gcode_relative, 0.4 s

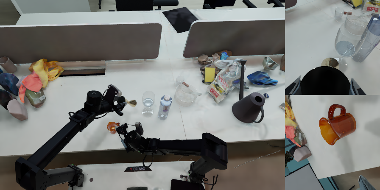R 198 88 127, 53 65 -54, -50 -28 -82, 83. L 336 68 243, 57 -67 -47, -73 -68 9, 51. Camera -115 -13 983, 55 -3 -84, -4 -100 1

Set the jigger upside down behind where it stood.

T1 G91 G1 X7.4 Y26.5 Z-21.7 A-32.3 B-9.5 C9.0 S82.8
T2 G91 G1 X26.4 Y-2.9 Z-38.5 A14.3 B12.7 C8.6 S34.7
